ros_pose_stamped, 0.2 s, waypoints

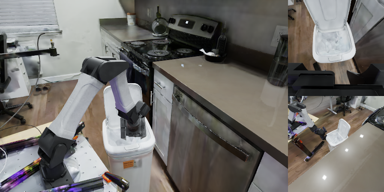R 391 132 -219, 33 53 -78, 85 -53 0, 74. Camera -28 -487 433, 55 69 -47, 79 -62 0
pose: {position: {x: 0.3910, y: 0.1321, z: -0.2190}, orientation: {x: -0.826, y: -0.456, z: -0.289, w: 0.163}}
gripper: {position: 0.0740}

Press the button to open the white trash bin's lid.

pose: {position: {x: 0.3833, y: 0.1296, z: -0.2084}, orientation: {x: -0.826, y: -0.458, z: -0.283, w: 0.170}}
